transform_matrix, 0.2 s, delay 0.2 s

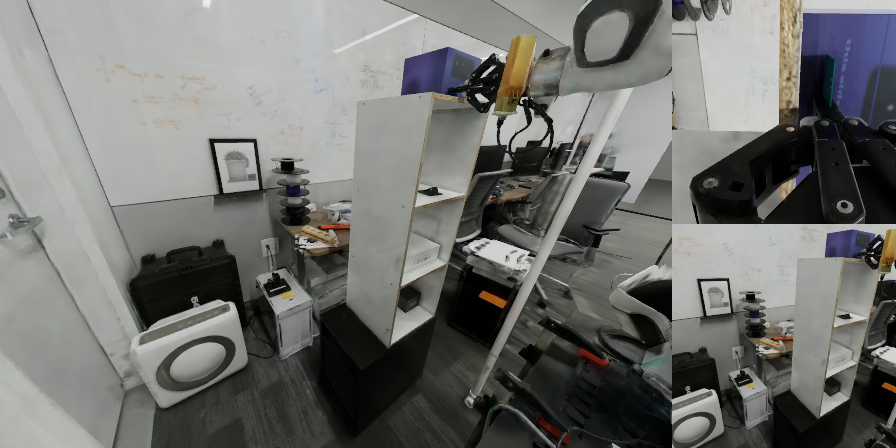R 593 -130 318, 100 7 -5, 5 1 100, 3. Camera 169 519 216, 78 -48 -40, -52 -85 2
matrix: -0.072 0.052 0.996 0.593 0.997 0.008 0.072 -0.130 -0.004 0.999 -0.053 0.318; gripper: 0.003

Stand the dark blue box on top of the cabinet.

matrix: -0.069 0.051 0.996 0.593 0.998 0.008 0.069 -0.130 -0.005 0.999 -0.051 0.318; gripper: 0.018
